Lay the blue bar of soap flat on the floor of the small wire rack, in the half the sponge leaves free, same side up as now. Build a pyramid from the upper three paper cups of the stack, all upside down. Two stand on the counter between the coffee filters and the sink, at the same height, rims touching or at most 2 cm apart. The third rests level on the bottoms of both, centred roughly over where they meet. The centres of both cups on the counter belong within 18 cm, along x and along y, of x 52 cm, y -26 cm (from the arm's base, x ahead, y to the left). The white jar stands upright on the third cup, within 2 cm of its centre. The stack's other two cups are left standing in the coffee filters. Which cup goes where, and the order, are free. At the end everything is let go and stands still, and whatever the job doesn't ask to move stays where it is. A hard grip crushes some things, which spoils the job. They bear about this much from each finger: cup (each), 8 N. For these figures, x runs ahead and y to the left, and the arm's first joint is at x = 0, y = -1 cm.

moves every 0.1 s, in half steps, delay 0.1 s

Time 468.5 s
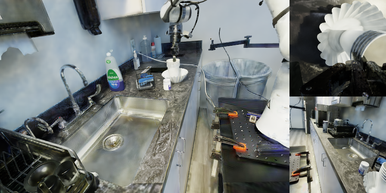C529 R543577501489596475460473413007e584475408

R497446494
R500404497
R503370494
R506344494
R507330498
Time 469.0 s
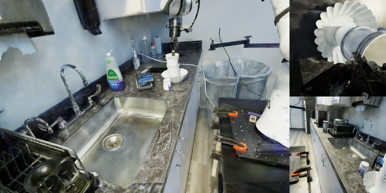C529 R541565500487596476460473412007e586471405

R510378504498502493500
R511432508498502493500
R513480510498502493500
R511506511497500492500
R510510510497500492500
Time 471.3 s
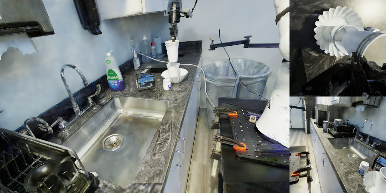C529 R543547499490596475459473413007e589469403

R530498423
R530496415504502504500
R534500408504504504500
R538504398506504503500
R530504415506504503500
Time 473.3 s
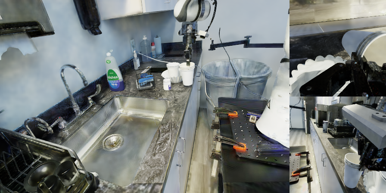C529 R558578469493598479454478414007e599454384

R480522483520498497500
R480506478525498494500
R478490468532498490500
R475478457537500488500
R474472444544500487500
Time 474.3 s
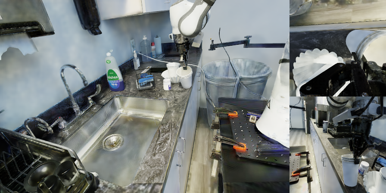C529 R551579459516596521457526414007e605450372

R469498428549498487500
R472502431549498484500
R476506432549498481500
R476508435551498479500
R475516440549498478500
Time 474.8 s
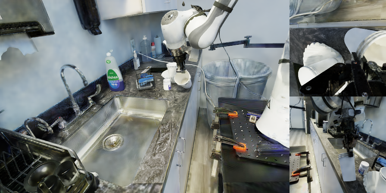C529 R546579448527581551463558427007e603449367

R475526442549498478500
R481526459534500483500
R480530466531500485500
R480528475529500484500
R478526476529498484500
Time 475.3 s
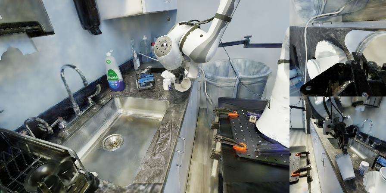C529 R543582440536561570472579446007e594451367

R478524479520498488500
R480526481517498488500
R484522485515498490500
R486520486515498490500
R487522482515498490500
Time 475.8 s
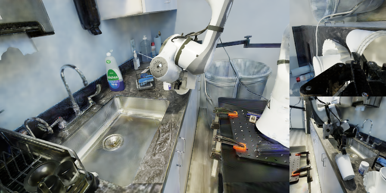C529 R541584437540548578477588458007e584455369

R486524480515498490500
R486524480515498490500
R487522485510498493500
R490518487506498494500
R493512490
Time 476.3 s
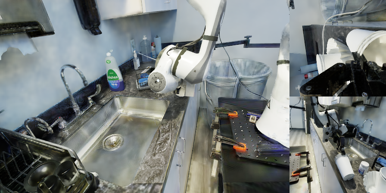C529 R540587435542539582482592466007e576459370

R496508493
R496506493
R497506492
R497506492
R497504494
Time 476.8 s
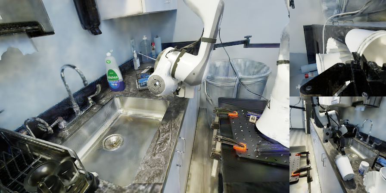C529 R539587435542538582482593466007e574460371

R499502496
hold
hold
hold
hold
R501500501500500500519
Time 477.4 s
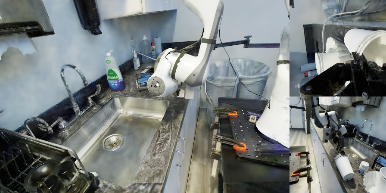C529 R539588434542538583483593466007e574460371

R501500501500500500519
R501500501500500500515
R500500500500500500505
hold
hold
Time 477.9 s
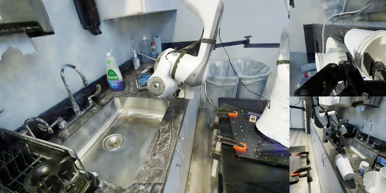C529 R539588434542538583483593466027e574460371

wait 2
R491494480
R480490461
R472482442
R471478430497500500500
R476470438487490499500
R484462454475478498500
R498456476466470495500
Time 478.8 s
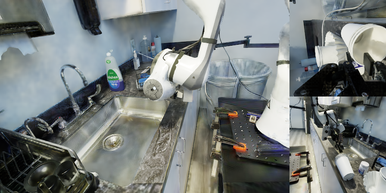C529 R532586425538538584485592465027e575459367

R513456490459464496500
R524460504456460496540
R531464514456456496540
R536470521457454495540
R536474521459454496540
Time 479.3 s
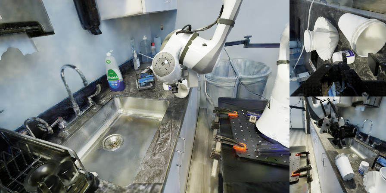C529 R531581425522555580498582443045e591452363

R533476518459454496538
R530476515458452498528
R527478515459452499519
R526478514459452499509
R524480512460452501500
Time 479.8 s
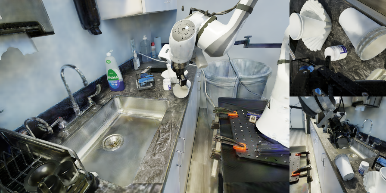C529 R534578430505574567518565427088e609448359

R521484510460452501500
R520488508460454501500
R519490510460454501500
R517494514459456502500
R516496518460454503500
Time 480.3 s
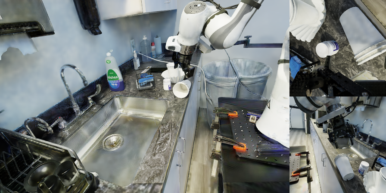C529 R538577435493588546541545421088e619448360

R513502518462454505500
R510506521462452505500
R506506525463454506500
R505508532465454505500
R506512537465454502500
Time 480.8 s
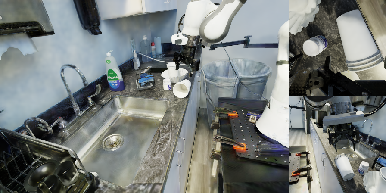C529 R543580440485597519562524425088e623449367

R506514540466456501500
R501508534476468499500
R499506535479472499500
R499508530482474499500
R500508531482474499500
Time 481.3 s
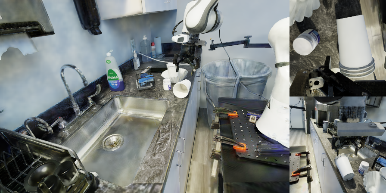C529 R545583443484599496578510438088e618450374

R502506533487480499500
R499506527487480499500
R497510520487480499500
R497512517486478497500
R499514518489478497500
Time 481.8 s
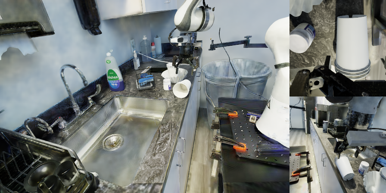C529 R546585444486597482585503448088e604451374

R502510521493486496500
R502506521496492499500
R499500518
R497496517
R496492516500500506500
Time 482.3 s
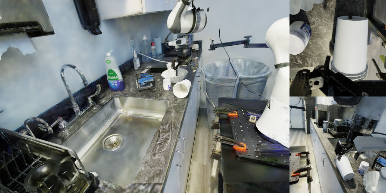C529 R546588445492597476589497455088e590453372

R496492513500502508500
R496492510500502506500
R496494504
R496496501
R494498497
